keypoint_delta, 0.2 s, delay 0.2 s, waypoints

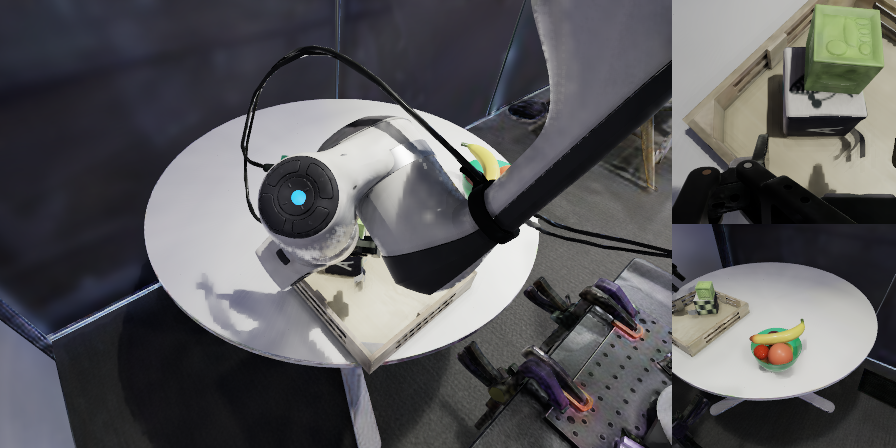R 6 468 409, 10 82 57, 99 -1 -17, 88. Camera 597, 1 71 71, 100 -1 0

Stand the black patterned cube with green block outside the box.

R508514515499500499499500501
